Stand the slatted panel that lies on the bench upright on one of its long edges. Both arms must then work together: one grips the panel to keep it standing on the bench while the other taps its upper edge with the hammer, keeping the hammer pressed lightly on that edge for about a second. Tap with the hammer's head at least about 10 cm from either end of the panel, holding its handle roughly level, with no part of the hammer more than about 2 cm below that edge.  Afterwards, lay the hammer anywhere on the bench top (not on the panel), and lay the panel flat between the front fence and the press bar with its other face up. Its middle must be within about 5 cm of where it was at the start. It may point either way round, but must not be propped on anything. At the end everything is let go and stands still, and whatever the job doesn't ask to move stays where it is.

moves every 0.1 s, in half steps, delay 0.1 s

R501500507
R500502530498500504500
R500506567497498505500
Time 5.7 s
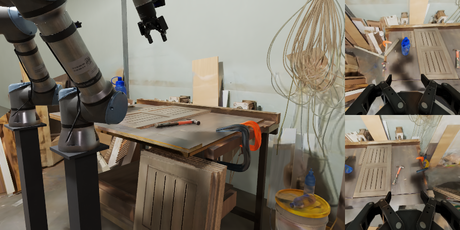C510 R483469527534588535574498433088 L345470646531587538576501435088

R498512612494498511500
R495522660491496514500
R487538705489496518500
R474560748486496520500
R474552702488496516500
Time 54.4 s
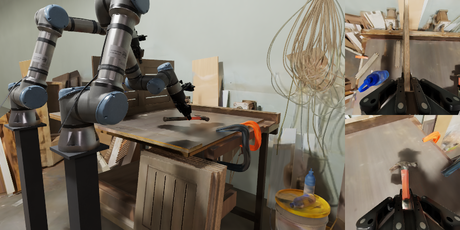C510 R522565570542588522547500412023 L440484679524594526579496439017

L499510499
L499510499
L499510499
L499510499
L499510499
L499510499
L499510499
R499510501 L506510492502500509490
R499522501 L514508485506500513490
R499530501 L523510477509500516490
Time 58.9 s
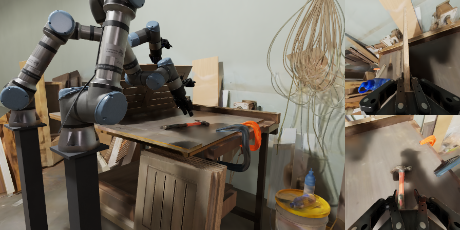C510 R522559565541588523550500413055 L474495651504574567570546445017

R500468473499494501500 L531520478515504508490
R500466470 L533520476517504507490
R500470473 L530518479515504505490
R500470470500494500500 L531518481515504505490
R500470470500494500500 L531518481515504505490
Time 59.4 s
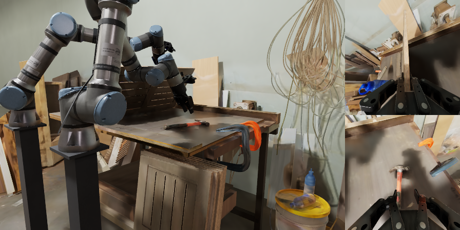C510 R521554561540589524552500415055 L478498648503569572567552447017

R500468467500492500500 L532520479517504507490
R499472472500494500500 L528518483514502506490
R500472470500494500500 L528518480514502506490
R499472469500494500500 L528520480515502508490
R499470466500492500500 L530522479515502508490
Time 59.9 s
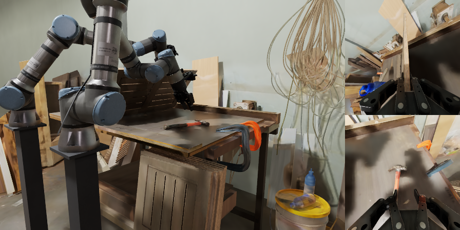C510 R521550557539589525555500416055 L482502645502564577564558450017

R500474470500494500500 L525518483512502508490
R500474467500492500500 L525520483512502508490
R499474466500492500500 L526522485512502508490
R499474463500492500500 L528524483514502509490
R500478467500494500500 L525520486511502509490
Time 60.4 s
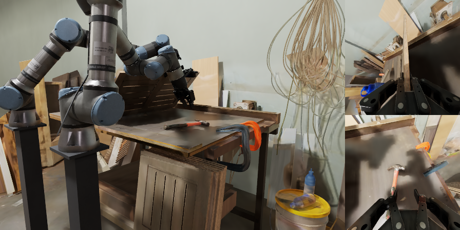C510 R521546552538589527558500418055 L486505642501559581561564452017

R499476466500494500500 L524522484511502509490
R501476465500492500500 L524522484511502509490
R501474462499492501500 L525526483511500512490
R500478467499492501500 L522522486509500510490
R499478466499492501500 L522524486509500510490
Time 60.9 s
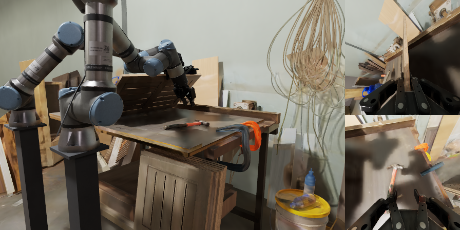C510 R521543547537589528561500421055 L490510639499555583557569455017

R498478464500492500500 L522526486509500510490
R498476462500492500500 L522528486511500512490
R499480466500494500500 L518524487511500509490
R499480466500494500500 L518526487511500509490
R499480463501494501500 L521528487511500509490
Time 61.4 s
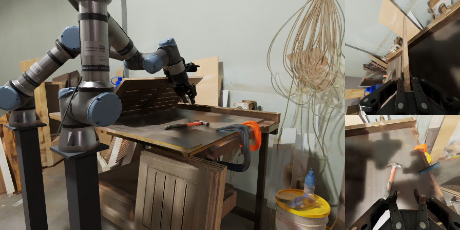C510 R521540542535589529564499423055 L493514637496552586552574458017

R499478460501492501500 L522530486511498512490
R499482466500494500500 L519524488508498509490
R499480463500492500500 L519526488509498510490
R499480463500492500500 L519528488509500510490
R499480460500492500500 L519532488509500510490
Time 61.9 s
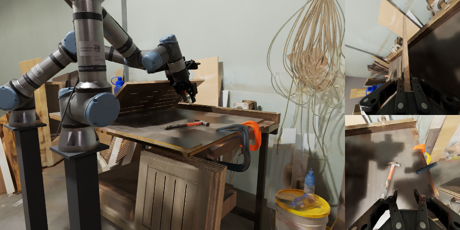C510 R521537537534589530567500426055 L495519635493548588549578461017

R499482466500494500500 L516526488509500508490
R499482463500494500500 L516528488508500506490
R499482463500494500500 L516530488505500503490
R499480460500494500500 L519534488
R498484464500494500500 L518530490
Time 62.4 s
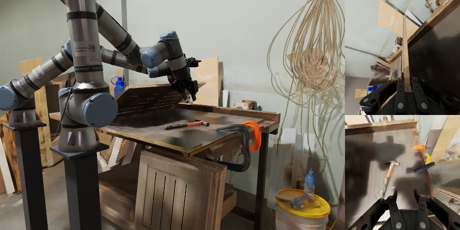C510 R521534532533589531569500428055 L498524633491544589545582464017

R499482463500494500500 L518534490
R498482462500494500500 L518536490
R498482459499494501500 L516538488
R498484464 L515534490
R499484463500494500500 L515536490500498500490
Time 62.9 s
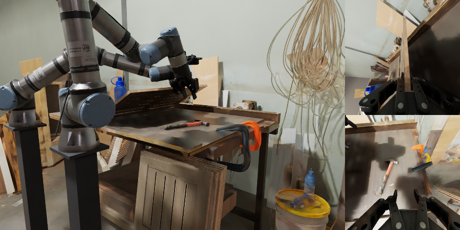C510 R520532526532589532572500430055 L500529631491544589545582464020

R499482463 L515538490
R501480462500494500500 L515540490
R501482465 L513536491
R499482463 L513538491
R499480463500496500500 L515540490
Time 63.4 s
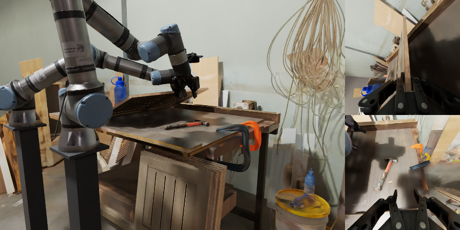C510 R520530520530590533573500432055 L502535630490544589545582464022

R499480460 L515542490
R501482465 L513538491
R501482465500496500500 L513538491
R501482462 L513538491
R501482462 L513540491503498500490
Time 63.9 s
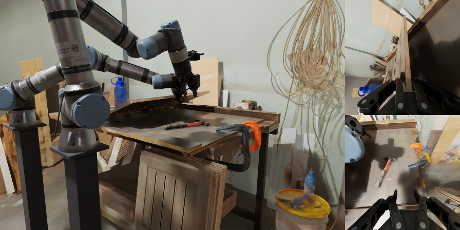C510 R520527515530590533575500433055 L504541628490544589545582464025

R501482465 L513538491
R499482463 L513540491
R501482462 L513540491
R501482459501498499500 L513542491
R502482463 L512538492
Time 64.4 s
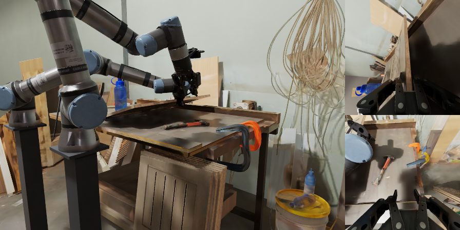C510 R520525510529590533575500434055 L505547627489544589545582465027

R500486473 L510540494
R501490483 L510540494
R500492492 L510542494
R502494496 L510538494
R501496499 L509538495
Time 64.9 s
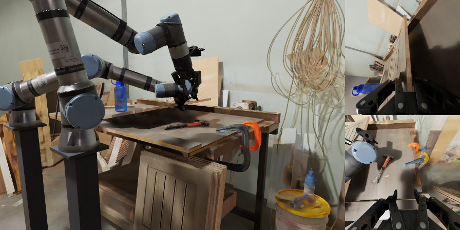C510 R519524506529590534576500435055 L507554626489544589545582465029

R501496499 L509536495
L507534496
L507532496
L507530496
L506522498
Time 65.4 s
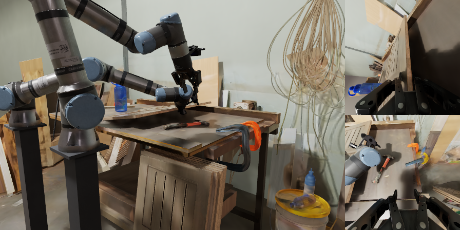C510 R520523506529589534576500435055 L507559625489544589545582465031

L506520498
L504518499
L504516499
L504516499
L504516499
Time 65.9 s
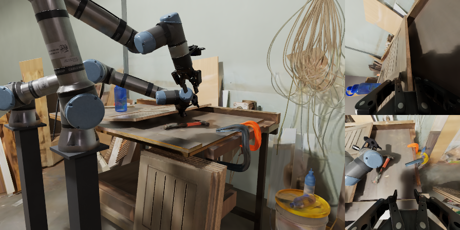C510 R520523506530589534576500435055 L508563625489544589545582465032

L504514499
L504512499
L504510499
L503508500
L503508500
